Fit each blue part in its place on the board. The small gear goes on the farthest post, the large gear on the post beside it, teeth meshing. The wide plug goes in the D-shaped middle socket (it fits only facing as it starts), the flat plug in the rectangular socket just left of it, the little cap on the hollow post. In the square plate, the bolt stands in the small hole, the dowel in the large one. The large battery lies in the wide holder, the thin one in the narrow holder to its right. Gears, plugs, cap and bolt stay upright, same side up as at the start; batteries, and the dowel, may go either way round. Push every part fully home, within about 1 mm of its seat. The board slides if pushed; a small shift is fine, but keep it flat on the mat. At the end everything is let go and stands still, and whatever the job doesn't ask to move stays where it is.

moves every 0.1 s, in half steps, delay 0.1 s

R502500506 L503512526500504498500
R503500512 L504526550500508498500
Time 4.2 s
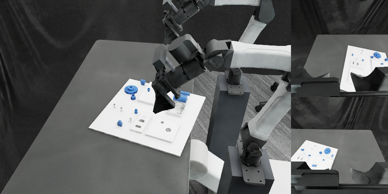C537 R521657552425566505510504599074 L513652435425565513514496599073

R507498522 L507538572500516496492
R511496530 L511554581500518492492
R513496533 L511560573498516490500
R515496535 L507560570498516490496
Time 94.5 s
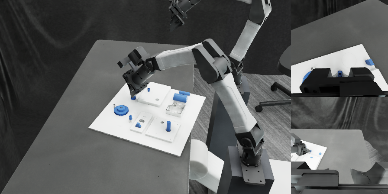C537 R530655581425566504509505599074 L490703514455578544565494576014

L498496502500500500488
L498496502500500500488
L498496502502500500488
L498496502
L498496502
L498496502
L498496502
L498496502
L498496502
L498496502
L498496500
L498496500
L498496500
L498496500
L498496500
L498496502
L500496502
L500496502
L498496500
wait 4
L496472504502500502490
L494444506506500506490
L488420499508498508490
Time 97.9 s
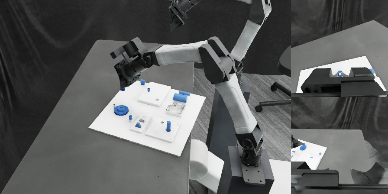C537 R530655581425566504509505599074 L479688507442568545557494582013

L456490454506488510490
L456488460504492510490
L469496471502496506490
L485510483
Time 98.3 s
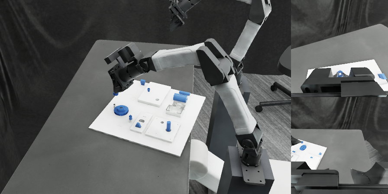C537 R530655581425566504509505599074 L473688500437565543552494585013

L494522494
L500530498
L504538496496502498490
L508548494494502494490
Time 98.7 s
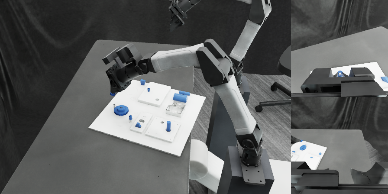C537 R530655581425566504509505599074 L470687499435562543551494586013

L508550494494502494490
L508554494494502492490
L510554492494502492490
L510548492494502494490
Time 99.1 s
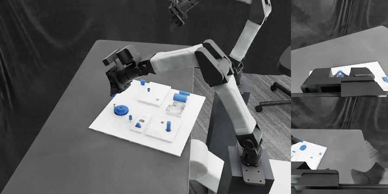C537 R530655581425566504509505599074 L470689499435563543551494586013

L510542492496502494490
L508536494496502494490
L508534494496502496490
L508534494496502496490
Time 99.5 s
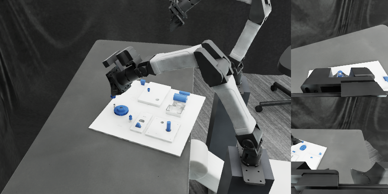C537 R530655581425566504509505599074 L471690499435563543551494586013

L508534494496502496490
L508532494496502494490
L504522496
L502510496
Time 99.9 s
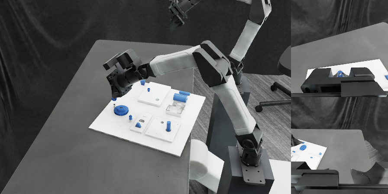C537 R530655581425566504509505599074 L471694498437565542552494585013

hold
L500498496
L498494498
L500494500
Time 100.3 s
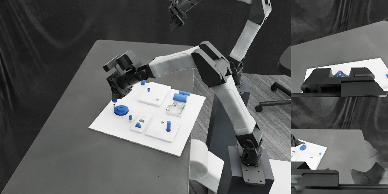C537 R530655581425566504509505599074 L472695498438566542552494585013

L500494500
L500494500
L500496500
L500496500
L500496500
L500496500
L500496500
L500496500
L500496500
L500496500
L500496500
L500496500
L500504500
L500510500498500498490
L502510500
L502516500
L502520500
L502524500496500496490
L502528498496500496490
L502530498496500494490
L502532498496500494490
L502532498496500494490
L502530498496500494490
L502528500496500496490
L502526500
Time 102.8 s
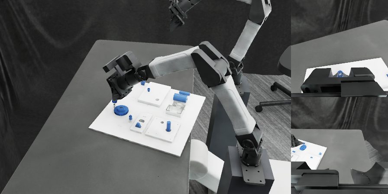C537 R530655581425566504509505599074 L472696498438566542552494585013

L502522500
L500514500
hold
hold
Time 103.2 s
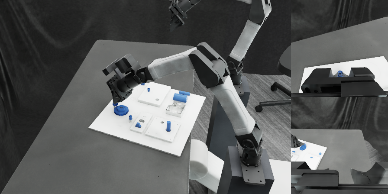C537 R530655581425566504509505599074 L472699498439568541552494585013

L500496500
L500496502
hold
L500496502
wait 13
L498502500
L498506500
L496508500
L494508498498502502490
L496510502500498500490
L498512504504496496490
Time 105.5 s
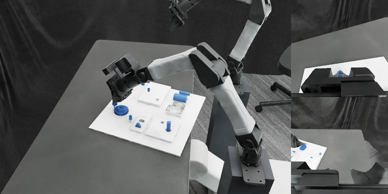C537 R530655581425566504509505599074 L472699498439567542552495585013

L496514502500498498490
L492516500496502502490
L494516502498500498490
L494518506500496492490
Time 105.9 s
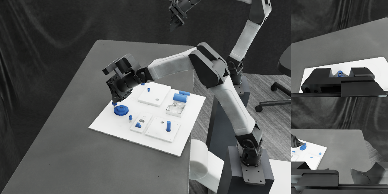C537 R530655581425566504509505599074 L472699498439567542552495585013

L494520504497496488490
L496520502493498486490
L502524498489504482490
L508528494487506479490
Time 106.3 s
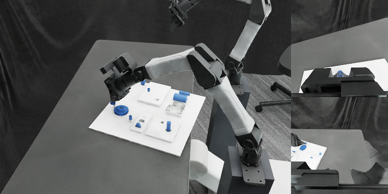C537 R530655581425566504509505599074 L469698499440569541552495585013

L512534495487512477490
L514540491487516477490
L516542491489520480490
L514540491491522484490
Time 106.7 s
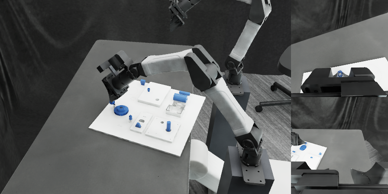C537 R530655581425566504509505599074 L468699500445573540555496583013

L516538491495524488490
L516540491495524488490
L518542491495522488490
L520544489495520488490
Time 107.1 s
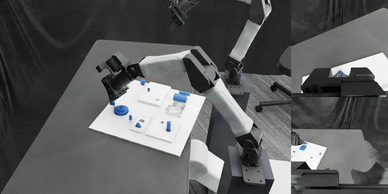C537 R530655581425566504509505599074 L468699499450574546564496577013

L523544487495520486490
L525544485493518486490
L525546487493514484490
L525546487493510484490
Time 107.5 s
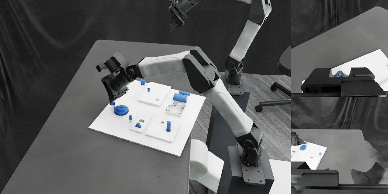C537 R530655581425566504509505599074 L468699499453574549570497572013

L524546489495506484490
L525546487495504484490
L525546487495502482490
L522544489495502484490
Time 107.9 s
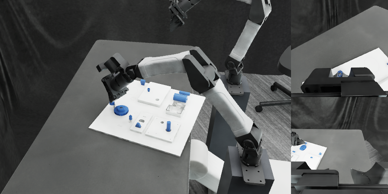C537 R530655581425566504509505599074 L468699499454573550571497570013

L522544489493500484490
L522542489493500486490
L522542489493500486490
L522542489493500486490
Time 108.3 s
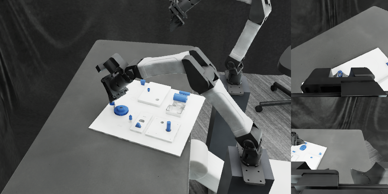C537 R530655581425566504509505599074 L468699499455573551572496569013

L522542489493500486490
L522542489493500486490
L522542489493500486490
L516516493494500492490
L508492496498500496490
L502468500500500502490
L494444504504500506490
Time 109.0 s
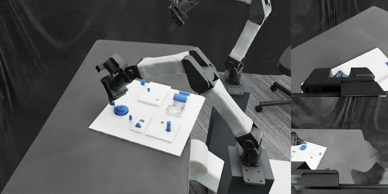C537 R530655581425566504509505599074 L468699499456574551572496569013

L496434506508490510490
L494424510511480514490
L496430508515468521490
L496434502517458523490
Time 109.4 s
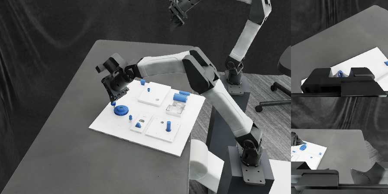C537 R530655581425566504509505599074 L470699498456575550570493571013

L494438504515462525490
L488442509513470525490
L486446509513478523490
L490450508511480520490
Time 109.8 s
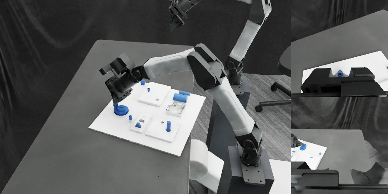C537 R530655581425566504509505599074 L472699497448573544559494580013

L492454508509482520490
L492456508507484518490
L492454508507488516490
L492454508507492514490
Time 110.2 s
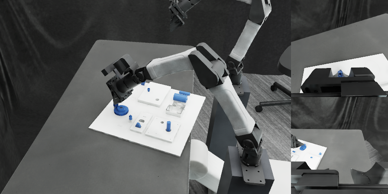C537 R530655581425566504509505599074 L473700497443570542554494584013

L492456508507494514490
L492454508505494514490
L492454508505494514490
L492456508505496512490
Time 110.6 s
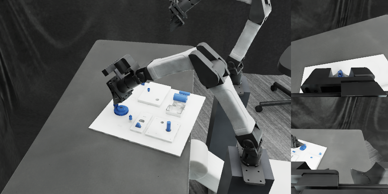C537 R530655581425566504509505599074 L473700497441570541553494585013

L490456508505498512490
L486456509507498512490
L486458509507500512490
L488468509506500508490
